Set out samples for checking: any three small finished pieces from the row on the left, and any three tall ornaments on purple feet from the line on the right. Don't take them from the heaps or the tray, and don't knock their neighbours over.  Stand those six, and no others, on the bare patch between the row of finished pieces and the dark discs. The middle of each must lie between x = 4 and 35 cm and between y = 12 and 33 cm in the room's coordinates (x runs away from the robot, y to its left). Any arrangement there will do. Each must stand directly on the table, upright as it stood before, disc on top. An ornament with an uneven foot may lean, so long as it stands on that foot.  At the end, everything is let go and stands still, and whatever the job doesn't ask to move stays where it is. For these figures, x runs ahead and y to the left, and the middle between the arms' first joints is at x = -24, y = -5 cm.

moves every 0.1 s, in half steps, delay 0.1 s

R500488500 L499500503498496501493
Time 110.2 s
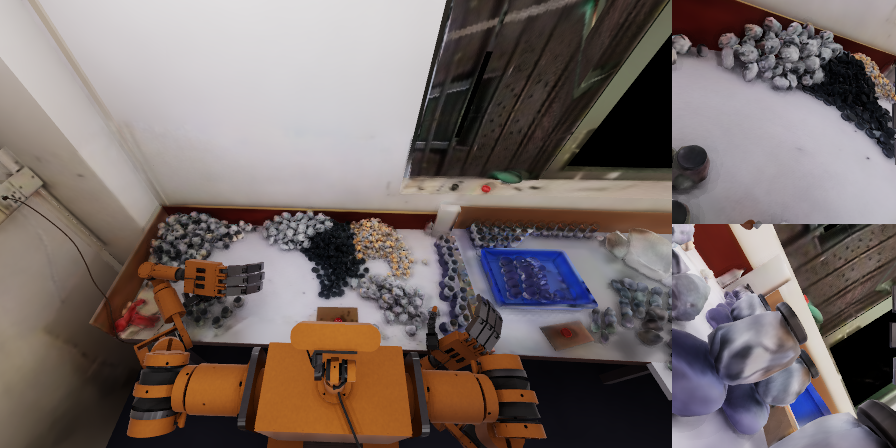C549 R608754364503533594400501503114e605765265 L394751390503582557576461552121e366746332

R501480502 L495498510496490501493
R501458504 L491500521490480502500e478504476
R501442504496500500500 L487500528484472504500e476506471
R501456515485500501500 L480504538479464506483
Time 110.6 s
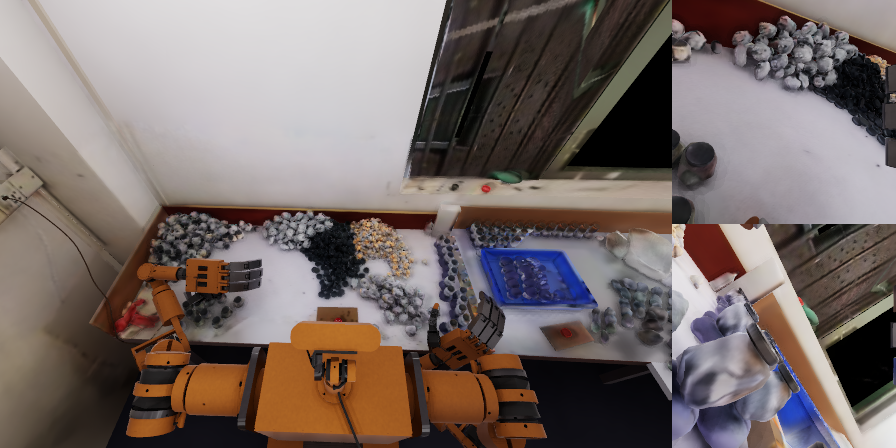C549 R608746364503533594400500503114e606765263 L393752393496585553571465561115e365747329

R501480525478500504500 L475506546477456507482
R503498546464500505500 L467506553475452507483
R503506563453500507500 L462508557475452507476
R501512581448500505500 L455508562475454507487
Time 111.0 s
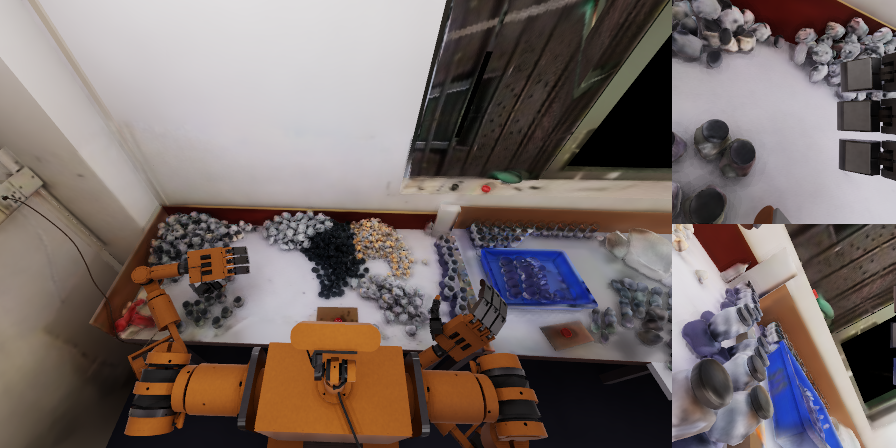C549 R609741371503551586400499505114e606763260 L388754402478592533549482585071e363749325

R503514591446500504500 L451508562477454507479
R507516600448498503490 L454506554479460506507
R509516606451494502490 L462504547483466506500
R511518607456488504495 L472502534491478504500
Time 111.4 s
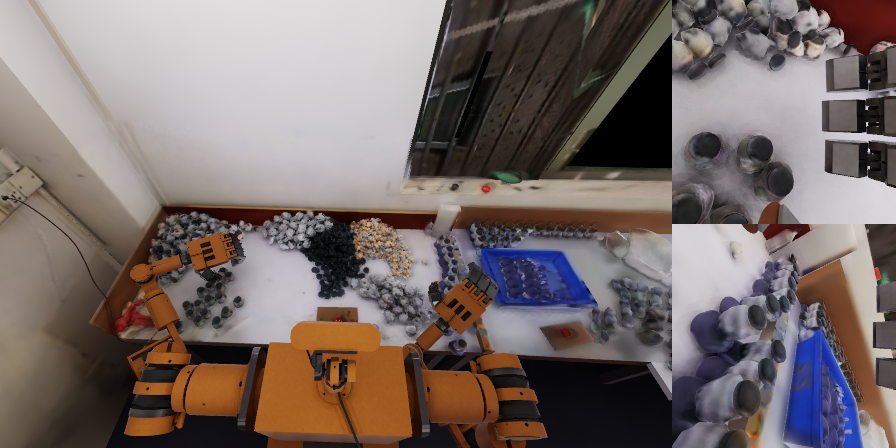C549 R612745390503580560400499507103e601764264 L379757412467594508522499598053e363748326

R511514607463482504491 L481500522494486502500
R513514594472476504496 L491496510497494499500
R511510579481472507492 L496496506
R512510558488468507496 L497494503
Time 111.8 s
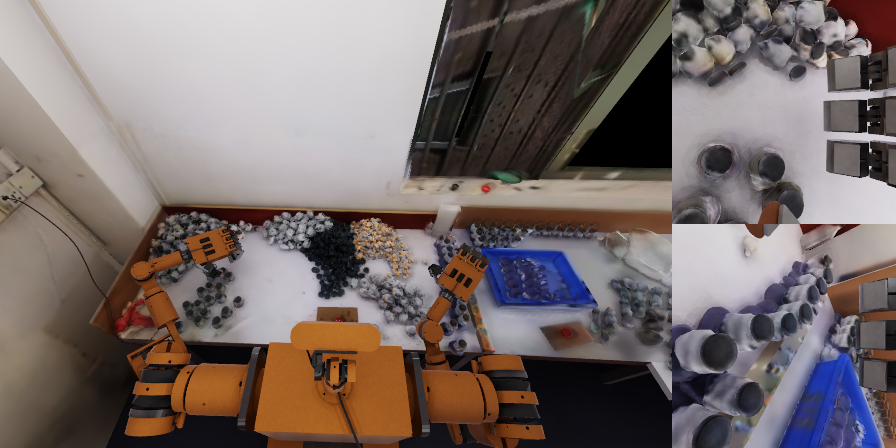C549 R615748410495593537400497494088e598766275 L376757416465594502514503599053e363748327

R510506543494466507493 L497494503
R509504524498462507496 L497494503
R509504512500458506493 L497496503
R508504493501450504496
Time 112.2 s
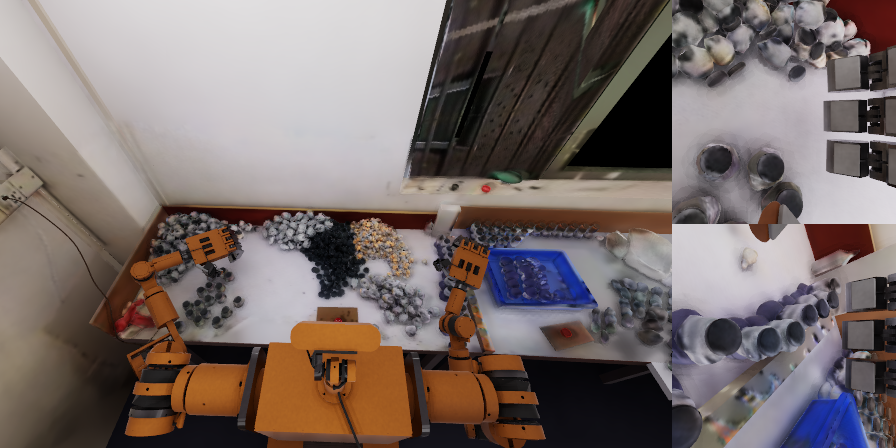C549 R617748418482593531405492470075e613764276 L376757416465594502514503599053e363747327

R508502477501444504492
R506504459497444499496
R505504447498446494493
R500506438496446491500e561450457
